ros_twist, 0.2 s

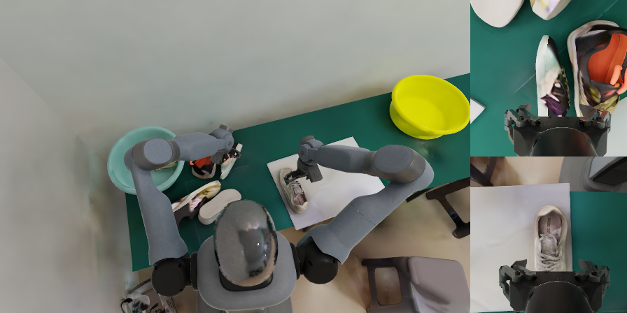R 378 -290 126, 0 2 -100, -18 98 2, 98. L 578 13 102, 31 -10 -95, 51 86 8, 92. Camera -89 23 1331, 46 -3 -89, -9 -100 -2

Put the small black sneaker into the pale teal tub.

right_twist: {linear: {x: 0.000, y: 0.000, z: 0.000}, angular: {x: 0.00, y: 0.00, z: 0.00}}
right_gripper: {position: 0.099}
left_twist: {linear: {x: 0.031, y: -0.015, z: -0.140}, angular: {x: 0.03, y: -0.01, z: 0.03}}
left_gripper: {position: 0.093}
